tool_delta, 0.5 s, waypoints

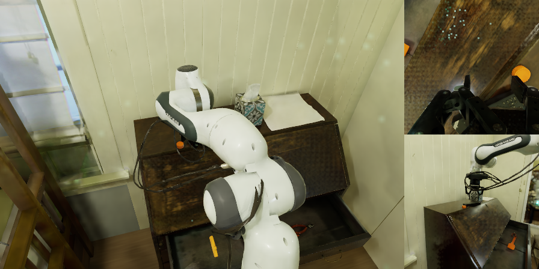R -47 740 784, -1 100 2, -76 -2 65, 63. Camera 1074, 1 66 75, 100 -1 0

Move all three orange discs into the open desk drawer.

R486564525502500504501
